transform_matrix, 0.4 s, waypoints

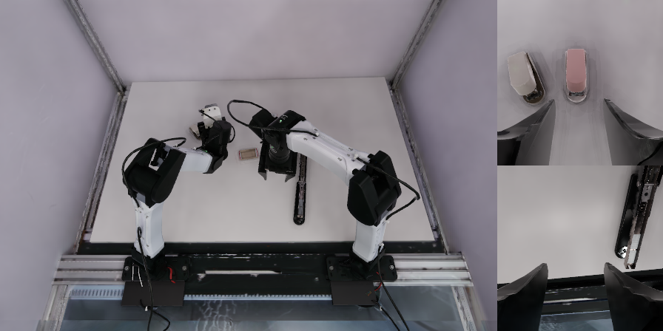R 256 -63 133, 17 -2 -99, -12 -99 0, 52. L 480 156 57, 90 23 -36, 25 -97 1, 45. Camera -167 -6 957, 49 3 -87, 0 -100 -3
right matrix: 0.978 -0.124 0.168 0.256 -0.123 -0.992 -0.018 -0.063 0.168 -0.003 -0.986 0.133; gripper: 0.052
left matrix: 0.342 0.254 0.905 0.480 0.098 -0.967 0.234 0.156 0.935 0.008 -0.356 0.057; gripper: 0.045

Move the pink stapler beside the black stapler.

right gripper: 0.050
left matrix: 0.298 0.269 0.916 0.508 0.085 -0.963 0.255 0.165 0.951 0.002 -0.310 0.020; gripper: 0.044
